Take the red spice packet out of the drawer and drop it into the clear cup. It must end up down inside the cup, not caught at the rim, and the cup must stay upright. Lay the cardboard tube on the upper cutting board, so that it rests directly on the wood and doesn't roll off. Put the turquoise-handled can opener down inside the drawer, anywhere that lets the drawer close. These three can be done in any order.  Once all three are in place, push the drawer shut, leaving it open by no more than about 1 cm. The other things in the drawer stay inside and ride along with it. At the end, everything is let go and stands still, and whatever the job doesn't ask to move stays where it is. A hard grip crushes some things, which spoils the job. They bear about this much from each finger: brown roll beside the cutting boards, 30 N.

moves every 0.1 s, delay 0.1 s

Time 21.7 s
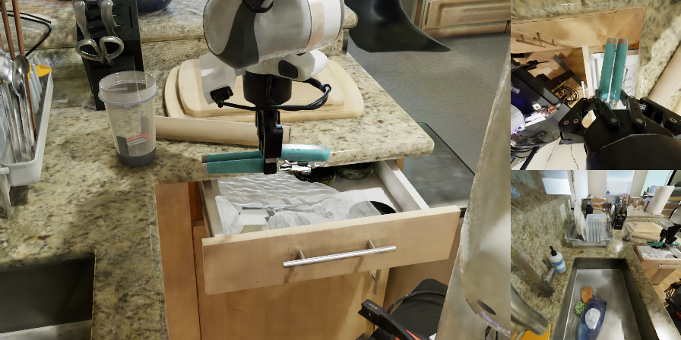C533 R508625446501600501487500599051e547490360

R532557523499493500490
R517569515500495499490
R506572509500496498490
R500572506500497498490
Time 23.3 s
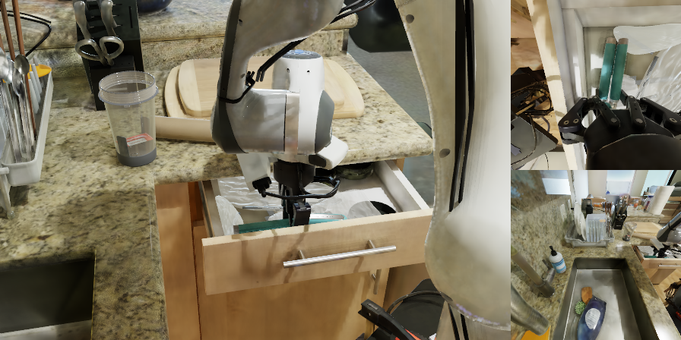C533 R518668454501600499481501598051e522512386

R503501501
R502501500
hold
hold
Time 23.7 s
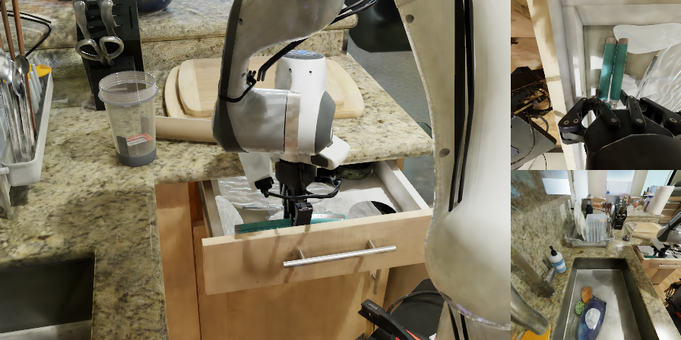C533 R518668455500600500480500598051e522512386

hold
R501501499500500500514
R501500499500500500509
R501500499500500500509
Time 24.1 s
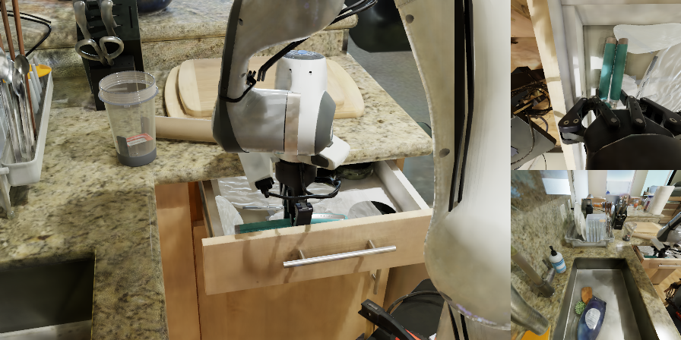C533 R518669455500600500480500598054e522512386

hold
R500488497
R500475496
R500454496
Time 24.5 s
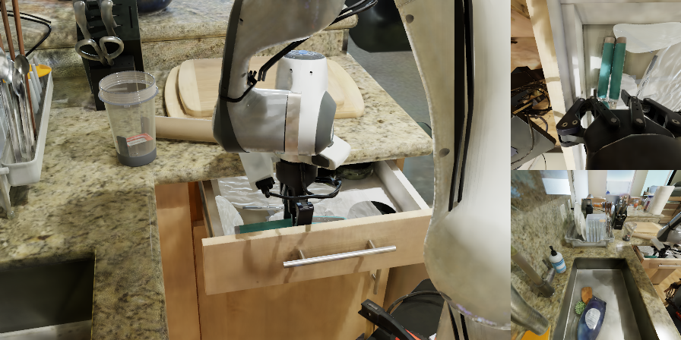C533 R518668455500600500480500598060e523511386

R500435494
R499418489498503501500
R498408486498505502500
R497402483497509505500
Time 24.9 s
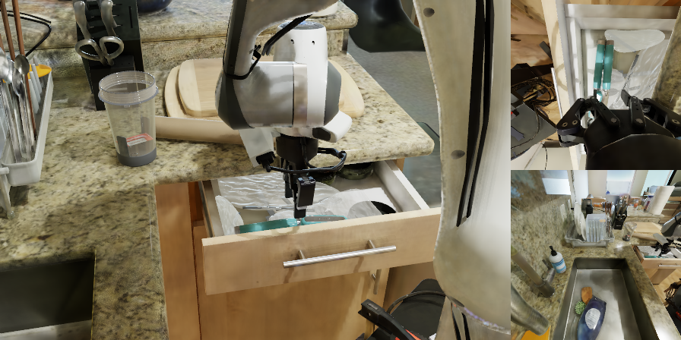C533 R519654459502600502478498598060e527504378

R497400481497511506500
R484412495497514508510
R472425510497516508510
R457455530496516507508
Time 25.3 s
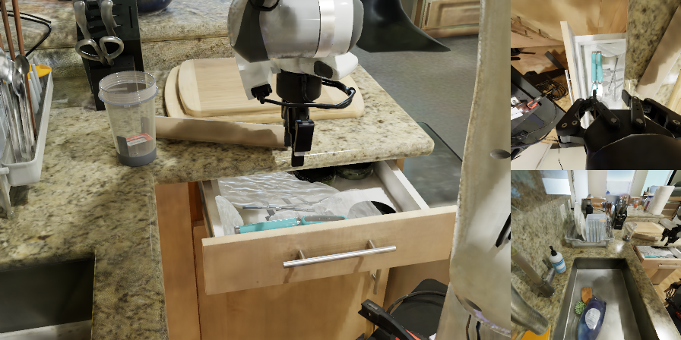C533 R516627460496600503488497599066e540494367

R448480548496515504500
R441501560496514502500
R437514568496514500500
R443520565496512499500
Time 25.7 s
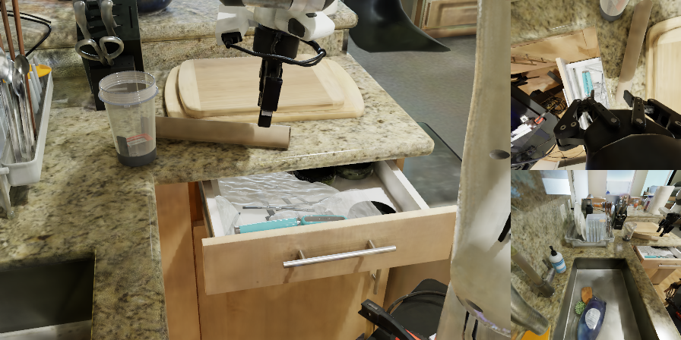C533 R501616472486599503502497600070e538495368

R451520561496511499500
R469514542497508498500
R483507526497506498500
R492500511497504499500
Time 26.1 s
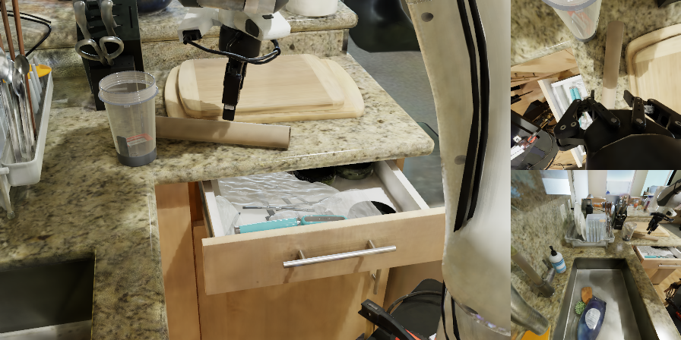C533 R488622487486599504510497599070e523506379

R496496503497503500500
R497494500497503500500
R497495498497502500500
R498496498497502500500
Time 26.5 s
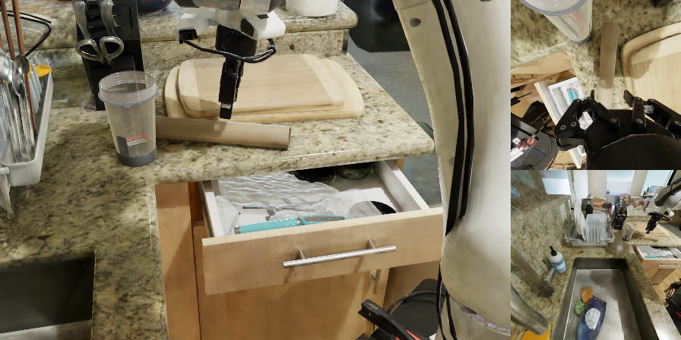C533 R487622490486599503511498599070e521509381

R499498498
hold
hold
R501502500
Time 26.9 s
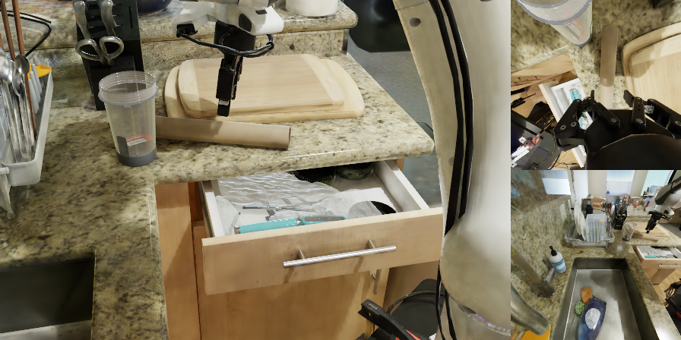C533 R486621489486599501513501599070e522509381

R501502500
hold
hold
hold
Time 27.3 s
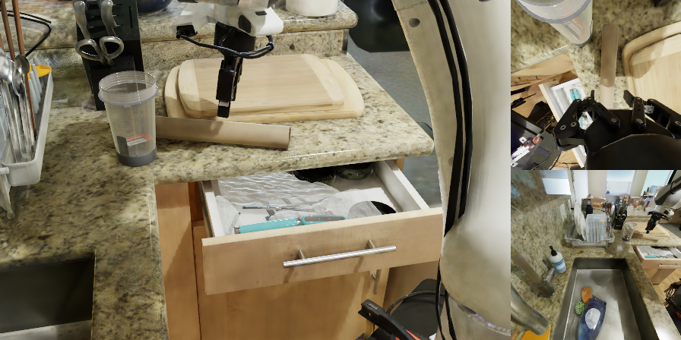C533 R486622489486599501513501599070e521509382

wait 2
R499514503501502499500
R497528504501504499500
R495540505501504500500
R494547506
R494542506
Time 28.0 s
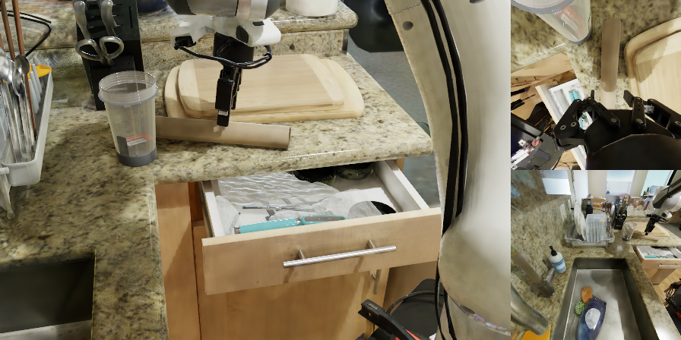C533 R486628489487599501515501599070e520511383

R494534507
R495519507
R495509507
R496502506502499502500
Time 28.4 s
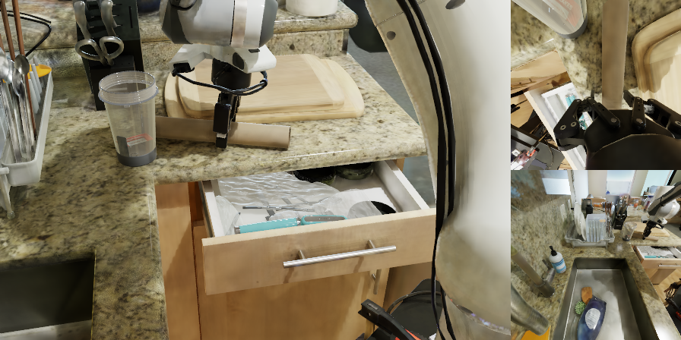C533 R485639489489599500517502599070e517516387

R497499505502499502500
R497499504502499502472
R498500503502499502472
R498500503502499502475
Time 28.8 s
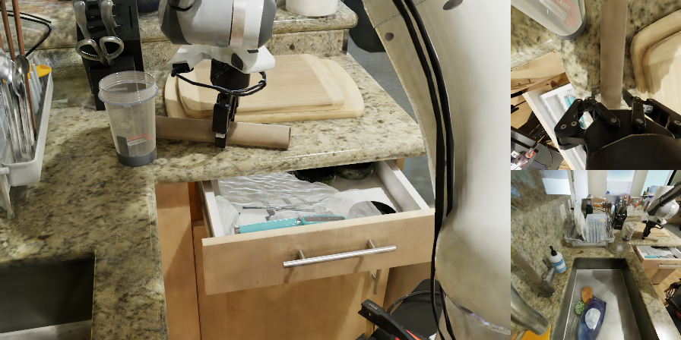C533 R484639490488599501517501599062e516517387

R499501501501499501485
R500501500501500501495
hold
R501501499
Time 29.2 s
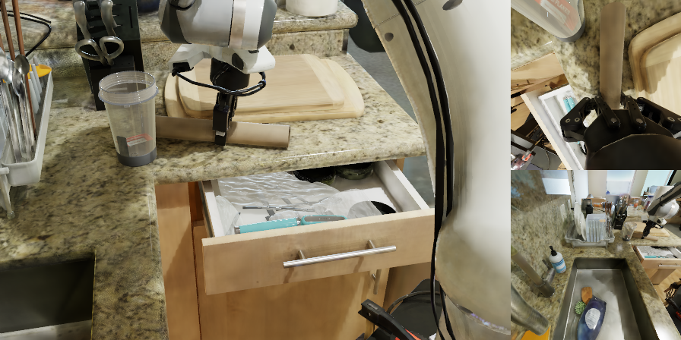C533 R484638491486599502516500599043e516517387

R502501498
R502485497
R502468496
R502451496
R503436494
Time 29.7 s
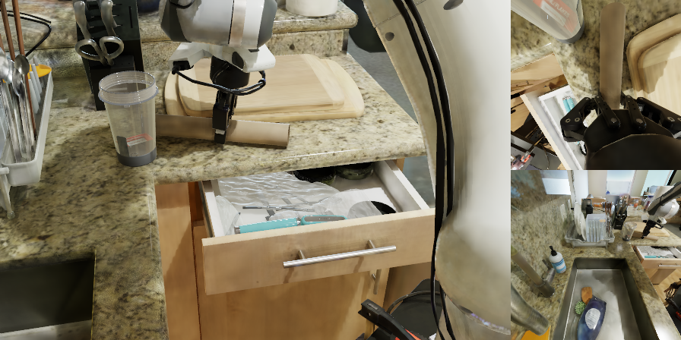C533 R484636492486599503516499599042e517516387

R503447491
R503462489497501499500
R504480489497501498500
R505492489497501497500
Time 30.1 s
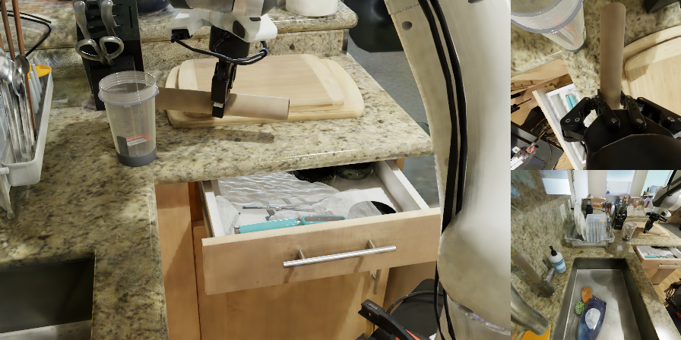C533 R483623492484599504515498599042e520511383

R506496490497502496500
R505496490497502497500
R504495492498502497500
R502494495
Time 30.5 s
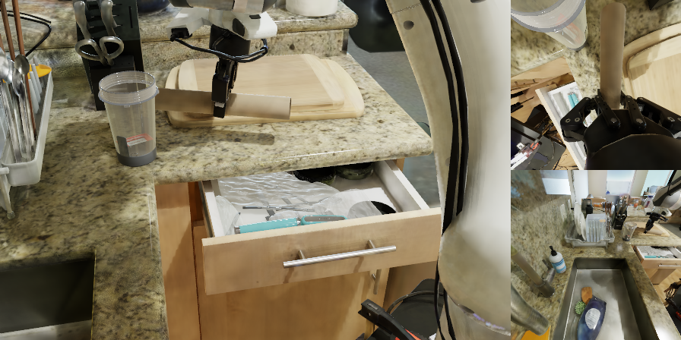C533 R484623491486599503516500599042e520510383

R501495496
R501496498
R501498499
hold
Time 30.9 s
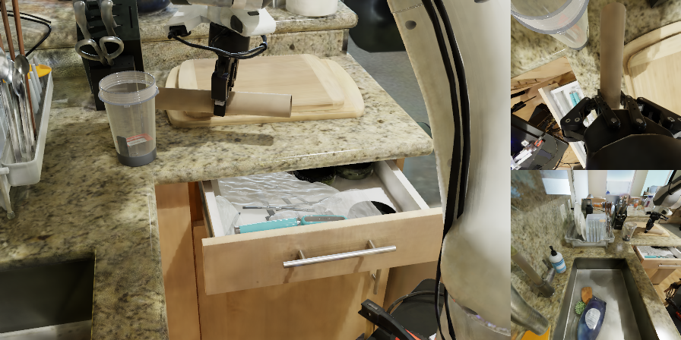C533 R484622490487599502517500599042e520510382

hold
hold
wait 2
R512497518502495500500
R525494535503491500500
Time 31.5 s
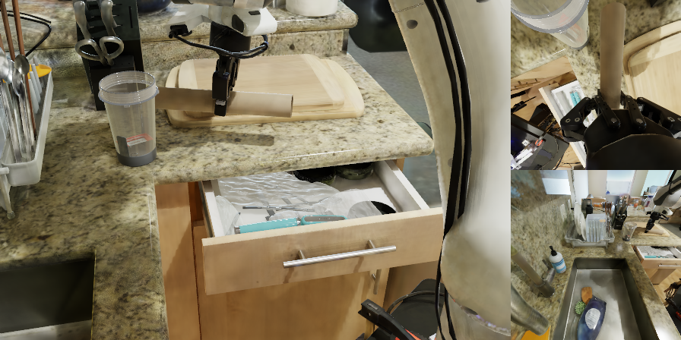C533 R485622490487599502517500599042e521509382

R539492557505487501500
R547492574506484501500
R546498586507482500500
R540504591507481500500
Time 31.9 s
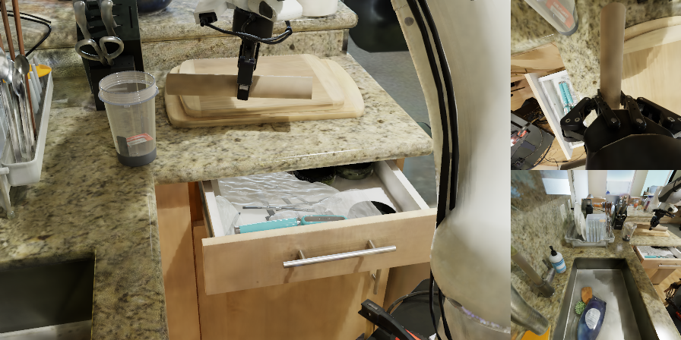C533 R497617502487599506507495600042e524512387

R528517582506483500500
R518528573505484501500
R504538551503489501500
R495544534502492501500
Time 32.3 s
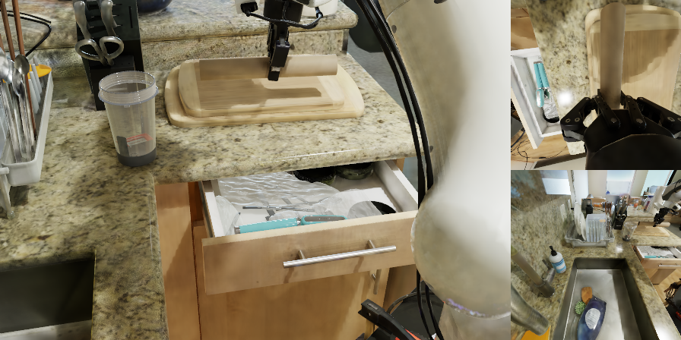C533 R510618522487599510492489599042e528521399

R489540520501495502500
R487533515501496502500
R489522514502497503500
R492513514502497503500
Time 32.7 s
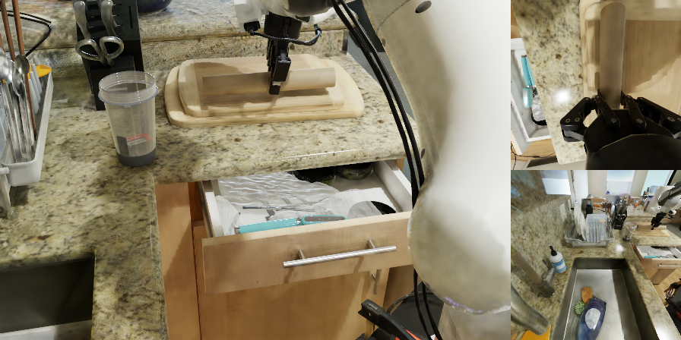C533 R509627525488599508489490599042e528529405

R494509513502498503500
R494508513502498503500
R494508511502498503500
R494509511501498503500
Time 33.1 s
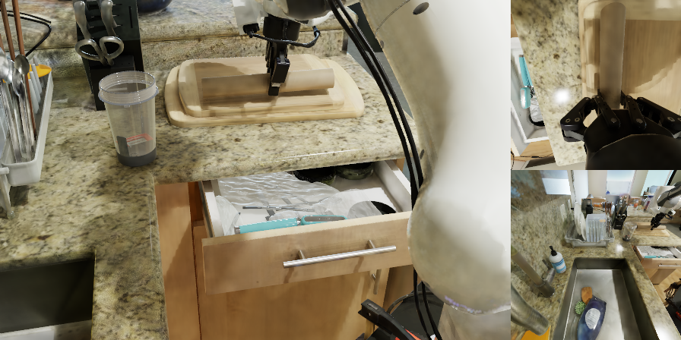C533 R509628526488599509488490599042e528530405

R495509510501498503500
R497507508
R498504505
R499501502
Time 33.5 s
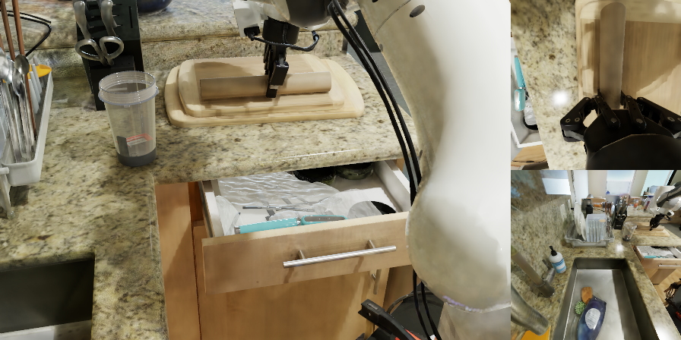C533 R508630528485598509487489598042e529532407

hold
hold
hold
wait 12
R500500498500501499520
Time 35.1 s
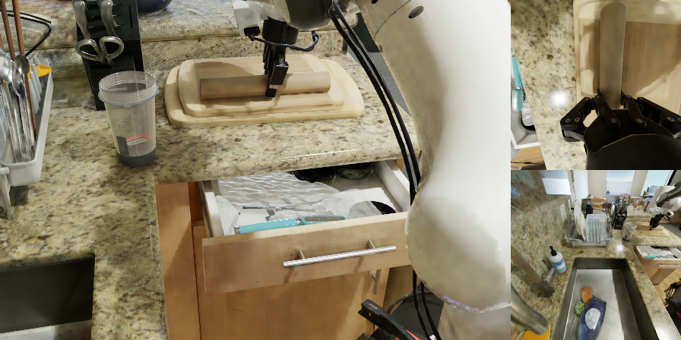C533 R508630529484598510487488598042e529533408

R500500498500501499520
R500500498500501500518
R501498499500501500508
R506479498
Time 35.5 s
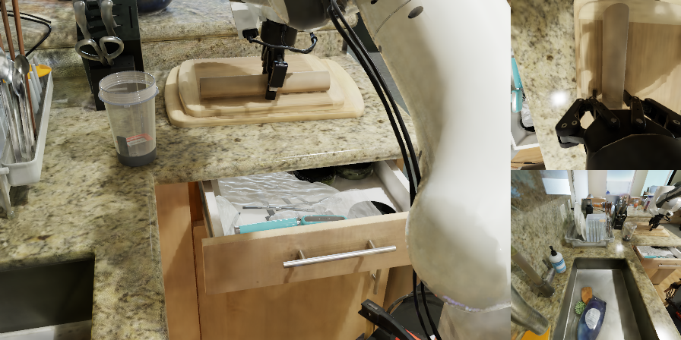C533 R507631529485598510486488598063e528533407

R508461496
R512444489500499500500
R515434480499498499500
R521448453497487498500
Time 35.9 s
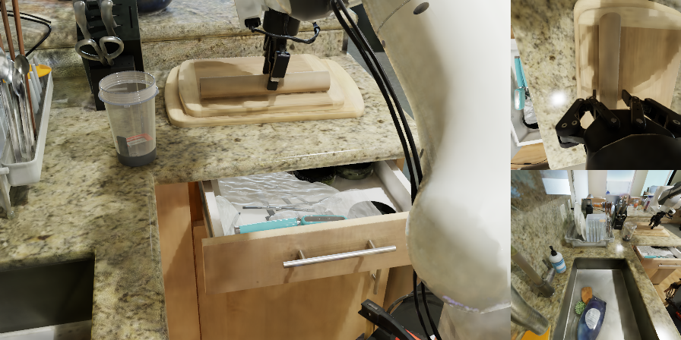C533 R508623529484598512487486598062e529529405

R525466430496477497500
R528485411495469497500
R530495401495466497500
R530499398497465498500
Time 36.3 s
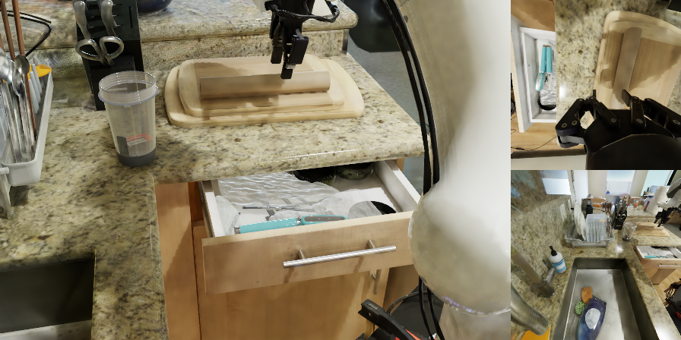C533 R514614514484599505467490594062e533514395

R530499398498465498500
R529500399498465499500
R528500401499465499500
R527502404500465500500
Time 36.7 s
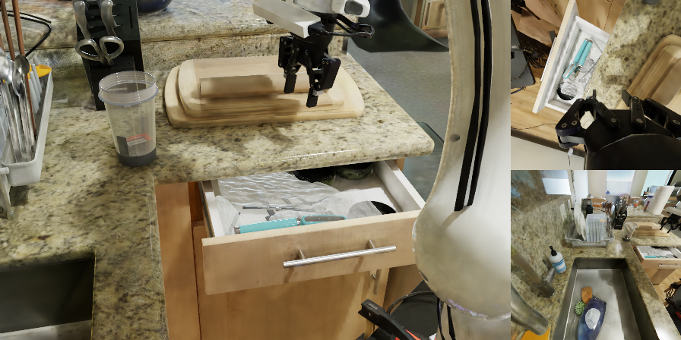C533 R522617485487599495437495577062e540501381

R526503407500465500500
R525506410500464500500
R523508413501464500500
R522512416501464500500
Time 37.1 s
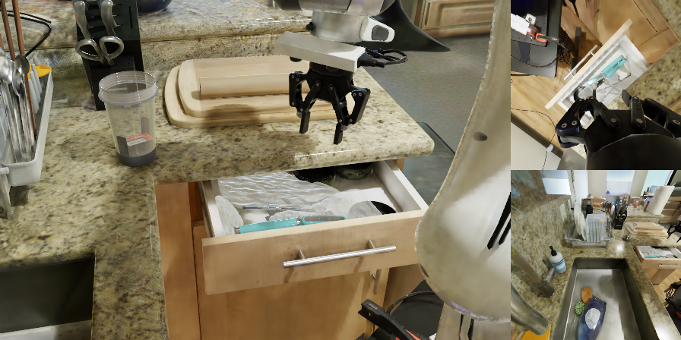C533 R529622457491599486413499550062e549492366

R521514418501465500500
R519522425501464500500
R517529433501463500500
R513541451502469501500
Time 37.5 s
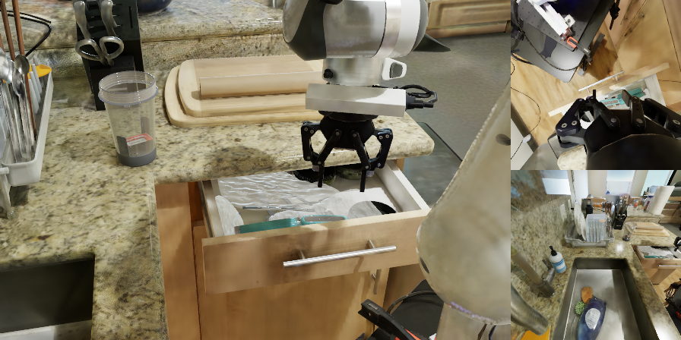C533 R535631430498598481401501515062e558488355

R510551467502475501500
R508560488503482500500
R507567504502486499500
R507569518502489498500
